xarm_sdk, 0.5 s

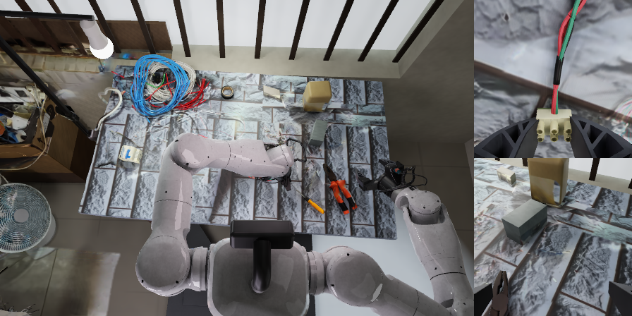R 357 -405 164, 73 32 -60, 41 -91 0, 89. L 366 -130 16, 10 -24 -97, 93 36 1, 29. Camera -23 48 1292, 34 1 -94, 3 -100 0
right.set_servo_cartesian([357.4, -405.4, 164.0, 179.6, -53.2, 24.3])
right.set_gripper_position(846)
left.set_servo_cartesian([365.6, -129.9, 15.6, 179.7, 14.9, 111.0])
left.set_gripper_position(272)

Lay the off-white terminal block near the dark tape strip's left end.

left.set_servo_cartesian([370.4, -126.5, 26.4, 180.0, 14.5, 120.9])
left.set_gripper_position(0)
